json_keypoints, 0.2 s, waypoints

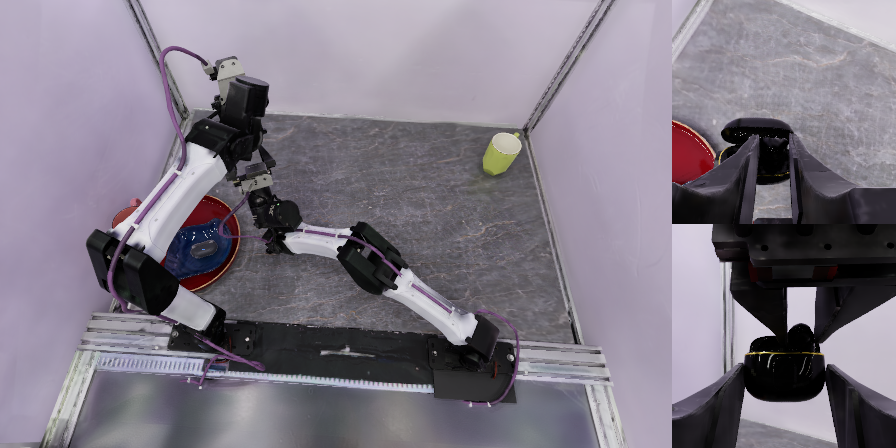R 380 254 273, 67 31 67, 40 -91 2, 54. L 402 251 309, 83 36 -43, 42 -91 4, 18. Camera -191 6 919, 50 3 -87, 7 -100 1
{"right": {"points": [299.0, 216.4, 192.2, 364.9, 287.8, 271.9, 394.8, 219.9, 273.4]}, "left": {"points": [302.3, 207.8, 360.2, 409.4, 234.2, 309.3, 393.6, 268.4, 307.8]}}

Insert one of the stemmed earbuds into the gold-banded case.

{"right": {"points": [298.1, 217.7, 194.2, 372.1, 269.2, 275.1, 385.4, 239.1, 275.3]}, "left": {"points": [297.2, 208.7, 357.0, 401.6, 241.9, 307.0, 393.4, 260.1, 306.1]}}
